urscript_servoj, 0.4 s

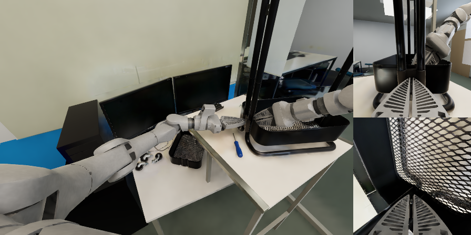R joints 73 -59 -155 -93 -152 -23 -13, 645 -174 107, 47 60 -64, -72 -15 -68, 7. L joints 6 22 55 -51 -45 -14 -54, 641 -128 105, 22 -97 -7, -98 -22 -1, 3. Base. Head 13 36. Camera 45 35 548, 79 22 -58, 20 -98 -9
servoj([1.2716, -1.0221, -2.7089, -1.6258, -2.6482, -0.4038, -0.2191]) # right
rq_move(240) # right
servoj([0.1034, 0.3854, 0.9638, -0.8946, -0.7916, -0.2467, -0.9496]) # left
rq_move(249) # left
set_base([0.000, 0.000, 0.0000])
set_head([0.2224, 0.6327])

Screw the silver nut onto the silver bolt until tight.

servoj([1.2425, -0.9326, -2.6329, -1.5169, -2.4774, -0.3880, -0.4667]) # right
rq_move(248) # right
rq_move(248) # left
set_base([0.000, 0.000, -0.0004])
set_head([0.2239, 0.6336])
